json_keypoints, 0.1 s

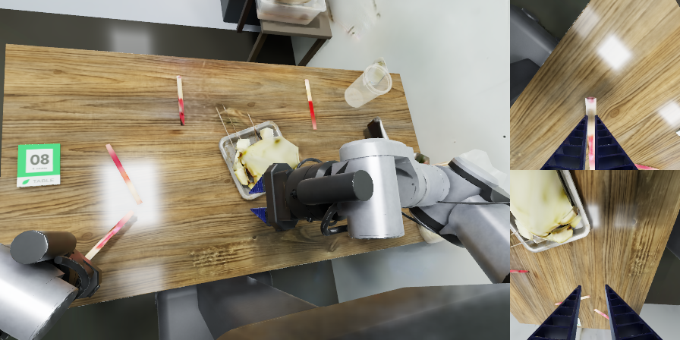R 227 -4 162, 10 17 -98, -99 1 -10, 33. L 153 340 54, 0 0 -100, 73 69 0, 11. Camera 171 182 734, 20 -32 -93, -13 -95 30
{"right": {"points": [215.3, -24.1, 279.6, 253.9, -4.1, 164.6, 200.8, -3.3, 159.3]}, "left": {"points": [152.6, 340.1, 174.1, 164.2, 351.1, 54.2, 141.3, 329.5, 54.1]}}

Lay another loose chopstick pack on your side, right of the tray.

{"right": {"points": [215.3, -24.1, 279.6, 254.0, -4.1, 164.6, 200.7, -3.3, 159.3]}, "left": {"points": [160.6, 309.0, 182.0, 171.6, 313.0, 62.2, 155.8, 300.7, 62.0]}}
